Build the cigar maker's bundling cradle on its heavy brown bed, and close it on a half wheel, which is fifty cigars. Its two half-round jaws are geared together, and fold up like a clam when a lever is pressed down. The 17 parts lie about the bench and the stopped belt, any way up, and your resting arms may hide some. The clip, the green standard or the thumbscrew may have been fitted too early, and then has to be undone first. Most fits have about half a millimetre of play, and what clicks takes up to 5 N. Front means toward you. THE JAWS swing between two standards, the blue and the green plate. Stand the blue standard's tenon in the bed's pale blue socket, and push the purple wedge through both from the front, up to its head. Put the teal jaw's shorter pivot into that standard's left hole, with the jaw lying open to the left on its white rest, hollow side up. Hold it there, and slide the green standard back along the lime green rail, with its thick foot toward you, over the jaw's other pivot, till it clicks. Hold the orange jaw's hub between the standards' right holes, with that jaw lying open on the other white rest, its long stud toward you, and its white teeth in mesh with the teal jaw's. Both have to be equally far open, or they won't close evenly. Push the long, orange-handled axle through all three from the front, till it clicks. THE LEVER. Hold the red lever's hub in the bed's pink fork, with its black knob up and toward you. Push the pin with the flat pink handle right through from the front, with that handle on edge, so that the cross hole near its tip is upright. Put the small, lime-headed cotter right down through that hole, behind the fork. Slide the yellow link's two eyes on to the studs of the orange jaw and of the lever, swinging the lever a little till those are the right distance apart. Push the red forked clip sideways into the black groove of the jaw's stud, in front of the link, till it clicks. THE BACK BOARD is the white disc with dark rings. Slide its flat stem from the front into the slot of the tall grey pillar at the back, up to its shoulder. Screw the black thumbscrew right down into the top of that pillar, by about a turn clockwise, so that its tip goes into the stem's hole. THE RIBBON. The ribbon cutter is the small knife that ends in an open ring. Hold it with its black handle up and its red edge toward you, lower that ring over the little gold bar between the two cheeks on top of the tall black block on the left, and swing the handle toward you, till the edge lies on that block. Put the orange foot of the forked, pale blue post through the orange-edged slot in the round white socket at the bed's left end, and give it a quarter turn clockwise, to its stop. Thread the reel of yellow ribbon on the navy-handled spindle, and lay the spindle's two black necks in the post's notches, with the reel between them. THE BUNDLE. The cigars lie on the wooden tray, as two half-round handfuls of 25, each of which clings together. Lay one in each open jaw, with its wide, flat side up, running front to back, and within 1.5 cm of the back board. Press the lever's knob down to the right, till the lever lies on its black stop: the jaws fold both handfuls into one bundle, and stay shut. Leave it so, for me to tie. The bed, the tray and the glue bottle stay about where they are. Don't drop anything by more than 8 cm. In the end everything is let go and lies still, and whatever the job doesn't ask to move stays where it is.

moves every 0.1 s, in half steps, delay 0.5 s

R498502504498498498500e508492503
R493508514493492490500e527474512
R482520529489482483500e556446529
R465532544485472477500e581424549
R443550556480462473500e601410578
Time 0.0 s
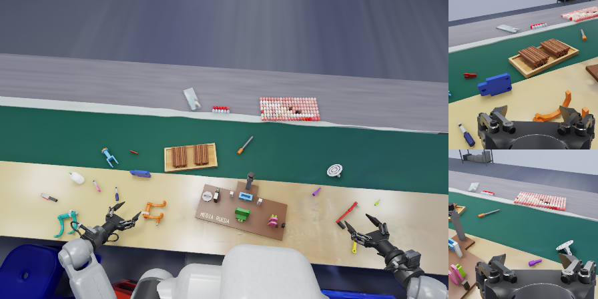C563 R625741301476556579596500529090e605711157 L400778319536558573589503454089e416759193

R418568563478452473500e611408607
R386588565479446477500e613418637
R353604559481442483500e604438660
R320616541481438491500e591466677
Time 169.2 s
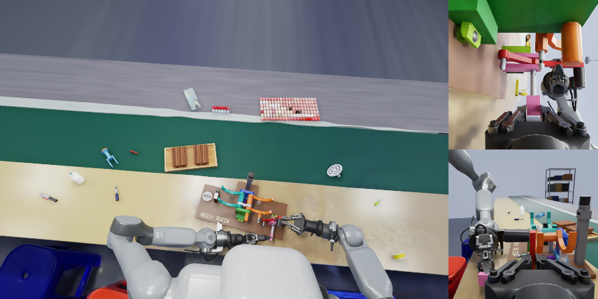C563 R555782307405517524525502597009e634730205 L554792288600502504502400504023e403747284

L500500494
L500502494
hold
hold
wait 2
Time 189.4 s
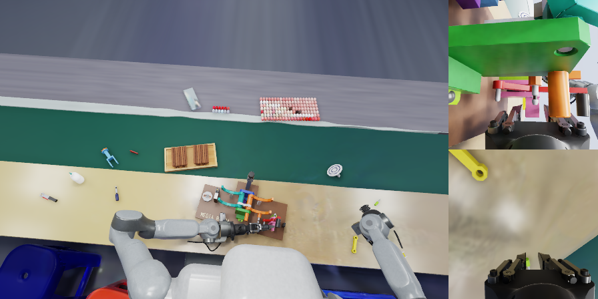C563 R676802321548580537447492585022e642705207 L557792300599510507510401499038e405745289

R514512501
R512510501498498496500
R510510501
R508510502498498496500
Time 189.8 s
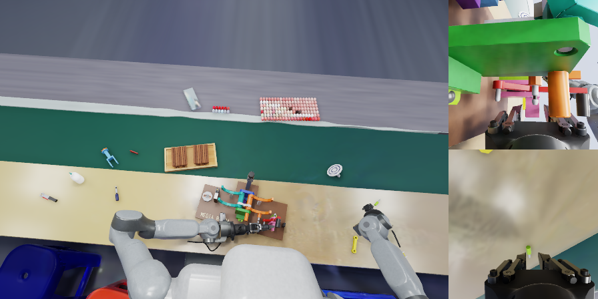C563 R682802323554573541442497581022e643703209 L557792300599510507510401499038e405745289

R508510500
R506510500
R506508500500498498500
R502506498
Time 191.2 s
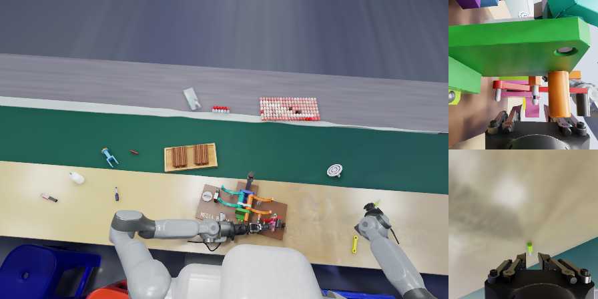C563 R686804325556571543439499580022e644701213 L557792300599510507510401499038e405745289

R510514507500496500500
R517524513498492500500
R521526509498492500500
R512514507
R510514505
R509514509
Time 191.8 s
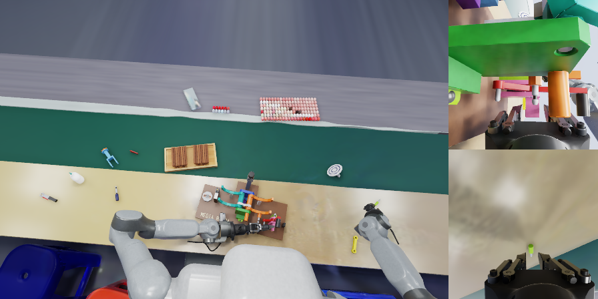C563 R686805325556571544439499579022e644701214 L557792300599510507510401499038e405745289

R509512509
R508510507
R506508506
R504506504
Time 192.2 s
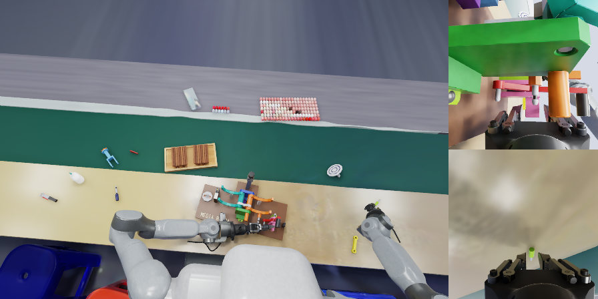C563 R689809327554571546436499577022e645698218 L557792300599510507510401499038e405745289

R504506504
R504508506
R506508506
R502504504
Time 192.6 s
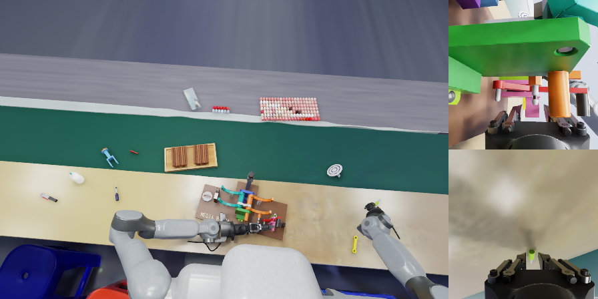C563 R690811328554571546436499577022e646696223 L557792300599510507510401499038e405745289

hold
hold
hold
R500500500500500500477
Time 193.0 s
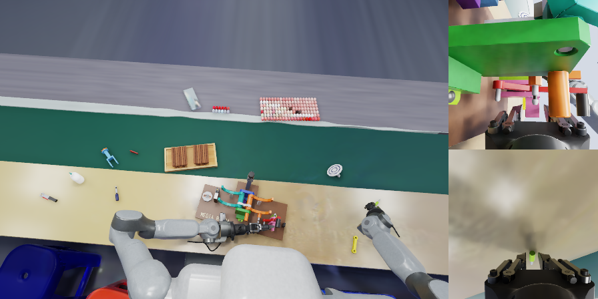C563 R691812329554571546436499576022e646695226 L557792300599510507510401499038e405745289

R500500500500500500477
R500500500500500500486
R500500500500500500492
R500500500500500500492
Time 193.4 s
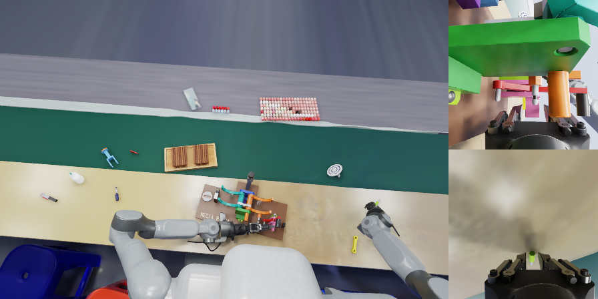C563 R692813329554571546435500576022e646694227 L557792300599510507510401499038e405745289

R500500500500500500492
hold
hold
hold
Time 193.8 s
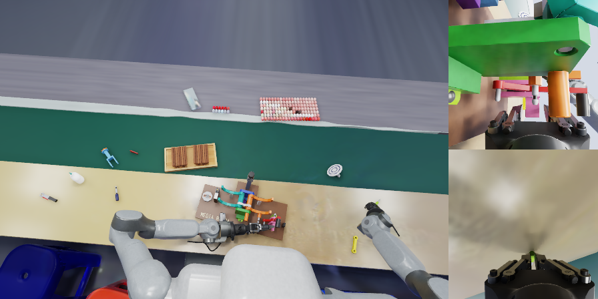C563 R692813329554571546435500576009e646694227 L557792300599510507510401499038e405745289

hold
R498496502500504502492e500500500
R492486504506514508492e500502494
R478472507513526515492e499508482
R462462506517538523492e498514472
R444456505520546533492e498518464
R418450505523548543492e495526458
R388444503521550551492e493530454
R359444495514546557492e493534458
R333440494510538564492e492540460
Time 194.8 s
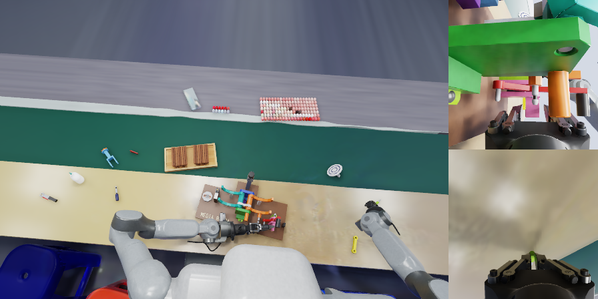C563 R689810329555573541447492585009e646695225 L557792300599510507510401499038e405745289

R315424495508530564492e490542463
R307414488504520564492e488544467
R309408482502510560492e488544473
R328408477501504552492e489540477
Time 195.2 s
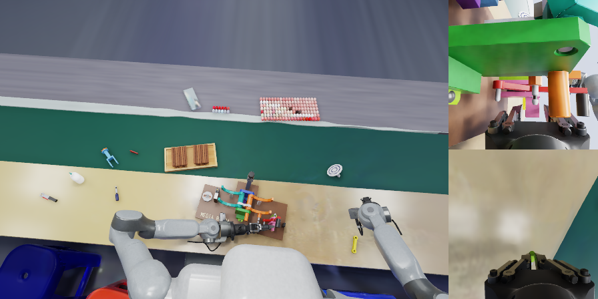C563 R675803328546582533481473594009e645699219 L557792300599510507510401499038e405745289

R354416473501498542492e489534483
R392432475500496532492e491528487
R439456486501498520492e494518492
R478478497502500508492e498510496
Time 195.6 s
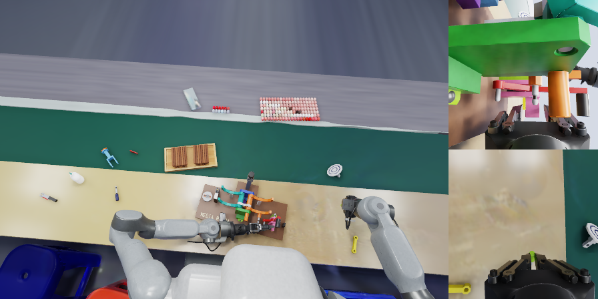C563 R633788323507596526519473594009e643707212 L557792300599510507510401499038e405745289

R496492500
R500496502
hold
hold
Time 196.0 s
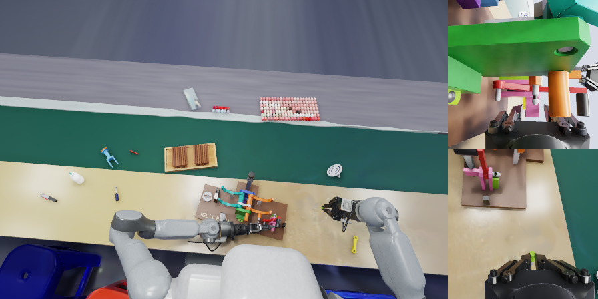C563 R606774317480595524525481595009e642712209 L557792300599510507510401499038e405745289

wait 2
R488504499500500504492e500504500
R457520493497498516492e496514496
R415540485496494530492e492528495
R383548481495494542492e488540493
R361544481495494552492e484548493
R353530483495496554492e482550497
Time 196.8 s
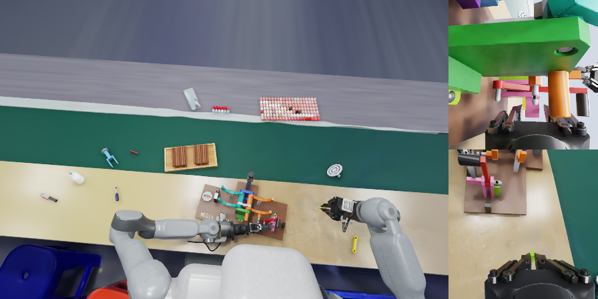C563 R604772317477594525526481595009e641714208 L557792300599510507510401499038e405745289

R363518486495498550492e482548501
R387506491496498540492e484540505
R430502496498500526492e490526505
R470500500499500512492e496512504
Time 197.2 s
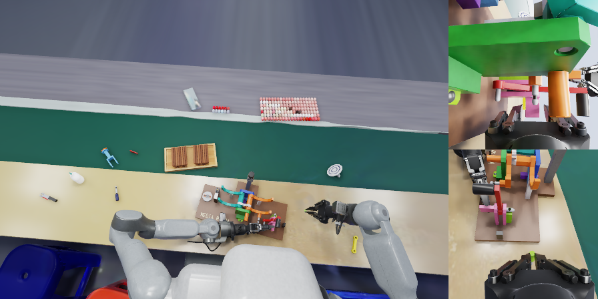C563 R585778314455587521525489596009e639719207 L557792300599510507510401499038e405745289

R494500500
hold
hold
hold
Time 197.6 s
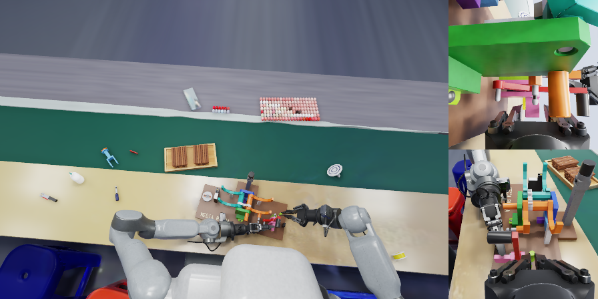C563 R561781312430569518525500597009e636727207 L557792300599510507510401499038e405745289

L492500498
R502500498 L484498499
R502500498500500502492 L480498497
R502500500 L482498497
Re510480501 L484498499
R502500500500500502492e512476503 L486498499
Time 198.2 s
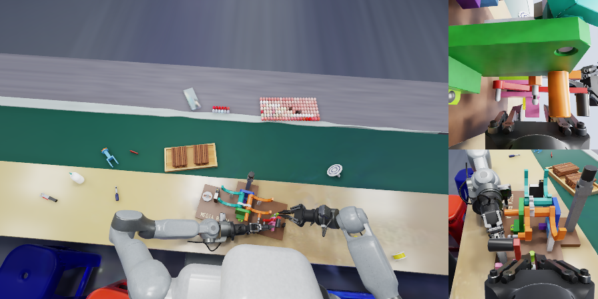C563 R559781312428567518525501597009e636728207 L557792300599510507510401499038e405745289

R506502498 L488498499
L492498498
L492500500
R500502500 L490500501
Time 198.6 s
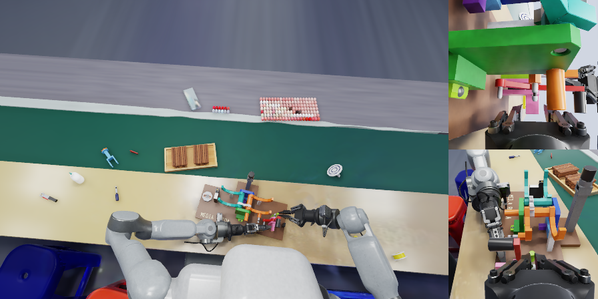C563 R559780312427566518525501597009e636728207 L553792299599510507510401499038e402743287

L490500499
Re508482503 L490498499
R500502500e508482505 L490498499
R502504500 L490498501
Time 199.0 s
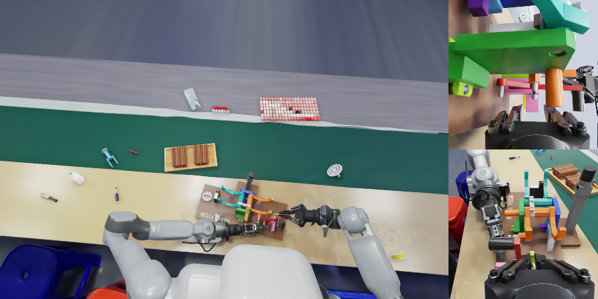C563 R559781311427566518525501597009e637726207 L551792299599510507510401499038e400742287

R498504502 L494498500
R498504500
R498504500
R498506500
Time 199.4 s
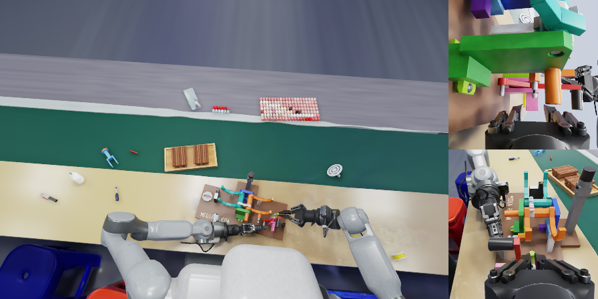C563 R559781312427565518525501597009e637725207 L549792299599510507510401499038e399741286

R498508500
R500506502
R500506502
R500508502
